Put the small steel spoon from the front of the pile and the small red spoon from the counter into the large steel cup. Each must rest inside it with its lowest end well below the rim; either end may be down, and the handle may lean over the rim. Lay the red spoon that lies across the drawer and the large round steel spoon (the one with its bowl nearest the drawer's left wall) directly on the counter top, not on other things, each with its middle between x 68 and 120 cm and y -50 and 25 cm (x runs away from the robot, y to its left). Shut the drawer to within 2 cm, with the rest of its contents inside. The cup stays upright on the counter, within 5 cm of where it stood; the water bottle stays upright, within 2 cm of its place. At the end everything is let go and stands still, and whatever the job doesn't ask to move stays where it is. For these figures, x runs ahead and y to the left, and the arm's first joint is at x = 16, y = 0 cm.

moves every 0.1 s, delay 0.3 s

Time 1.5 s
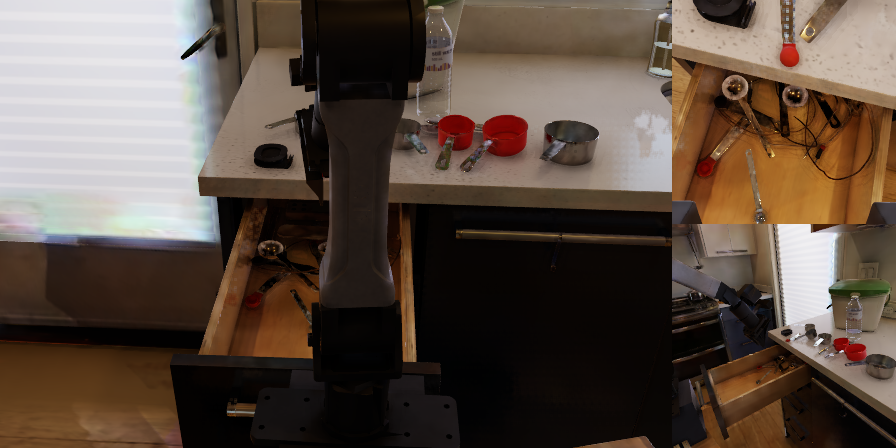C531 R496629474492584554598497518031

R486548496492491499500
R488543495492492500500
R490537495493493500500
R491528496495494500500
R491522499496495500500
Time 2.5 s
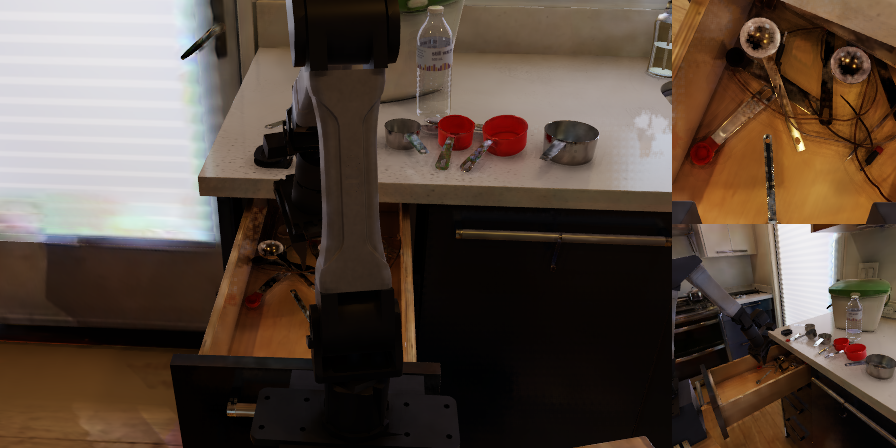C531 R490654474488591540595498532031

R493518496496496500500
R494515496496497500500
R496513495497498501500
R496510495497498501500
R496510494497498501500
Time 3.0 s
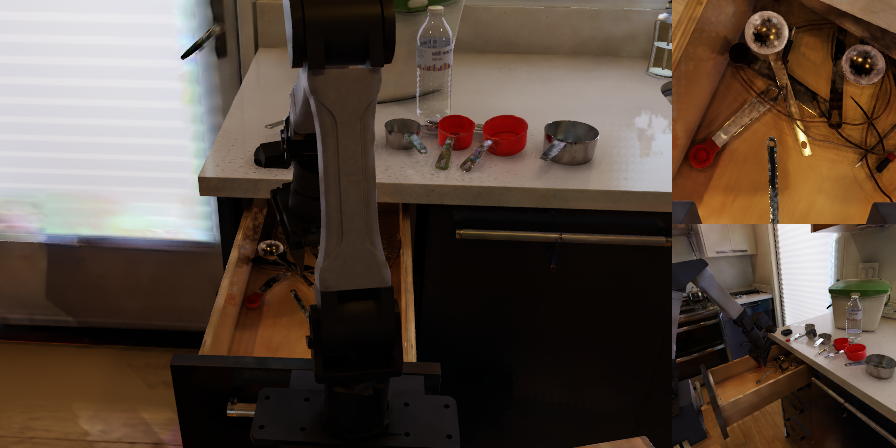C531 R489657475487591539594498535031

R497510493496498500500
R497510493496498500500
R497509494497499500500
R498506495
R499502497
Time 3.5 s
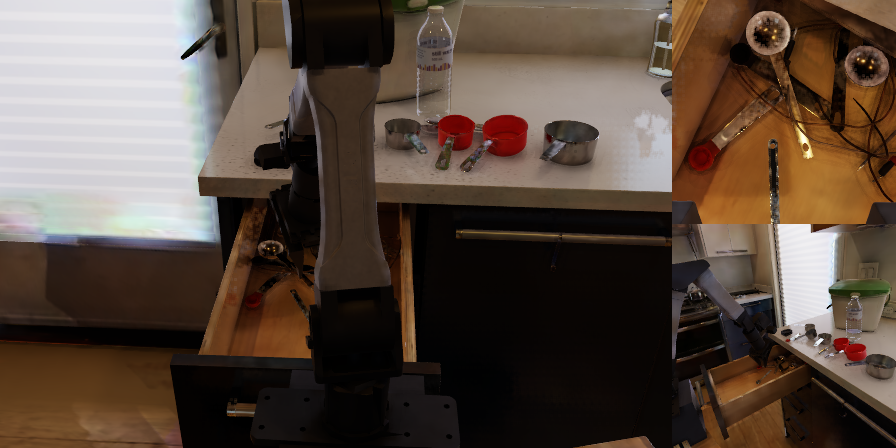C531 R488658475487591538594499535031

R500501498
R500501498
hold
R500501498
R500501498
R500501498
R501501498
R501501498
R501501498
hold
R498508504501499500500
R495514509503499501500
R492520515505499501500
R489520519506498501500
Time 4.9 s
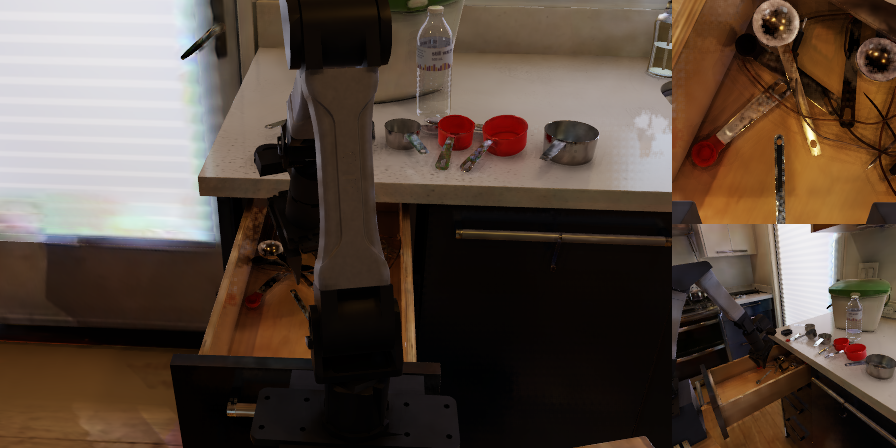C531 R487660474486592536593499536031

R491518520505499501500
R494516520504500501500
R497512520503500501500
R497508518502501501500
R498505515
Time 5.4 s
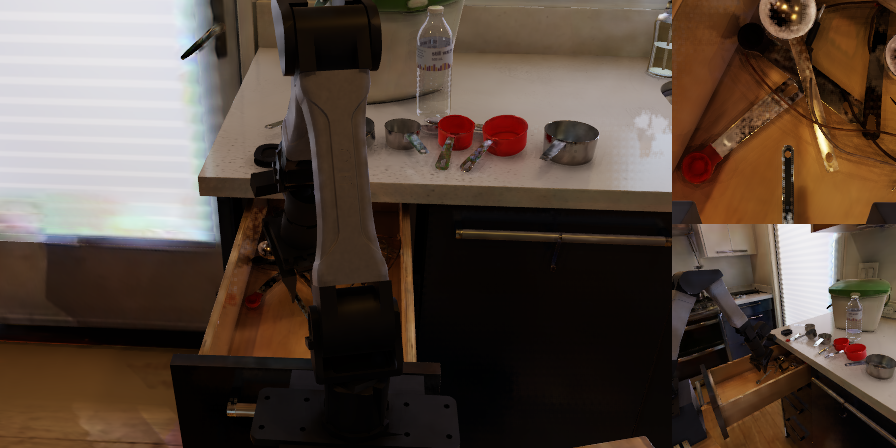C531 R485670475486592536592499538031

R498505512501501501500
R499504506
R500504503500501500500
R500502502
R501503499499501500500
